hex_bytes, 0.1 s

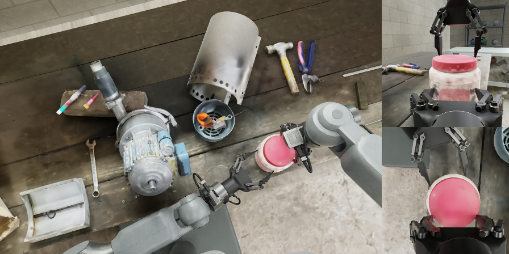R 302 958 191, 1 100 1, -35 -1 94, 84. L 239 1008 154, 81 14 57, 57 0 -82, 83. Camera 1073, 0 97 26, 100 0 0

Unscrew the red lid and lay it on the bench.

7FD8147FF8057FE720832800800800800800800263
